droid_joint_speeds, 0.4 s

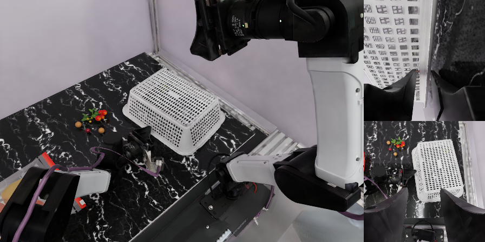R joints -10 56 114 -83 -10 -4, 159 -305 444, 91 0 -41, 1 -100 0, 48. L joints -54 145 85 43 29 96, 338 -241 23, 11 -96 -25, -6 24 -97, 23. Camera -126 2 698, 48 -42 -77, -66 -75 0

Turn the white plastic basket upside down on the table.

[0.00, 0.00, 0.00, 0.00, 0.00, 0.00, 0.45, 0.04, -0.21, -0.25, -0.11, 0.00, 0.11, 0.59]
